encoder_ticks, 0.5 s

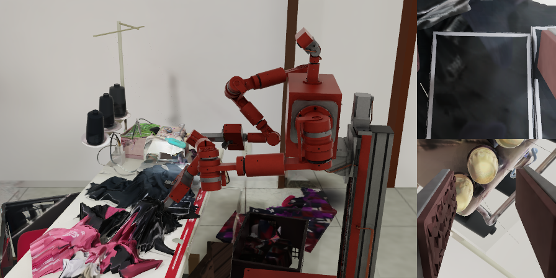R joints -12 114 -63 -114 25 132 33, 423 -271 182, 100 -3 -6, 6 67 74, 29. L joints 7 92 13 -73 130 -71 91, 524 114 34, 58 1 -81, 2 -100 1, 58. Camera 124 1705 904, 13 -93 -34, -99 -14 0
1907,3348,1327,756,2333,3544,2428,29,2131,3091,2193,1214,3529,1241,3087,58

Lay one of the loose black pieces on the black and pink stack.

1907,3348,1327,756,2333,3544,2428,28,2131,3090,2193,1212,3530,1244,3089,47
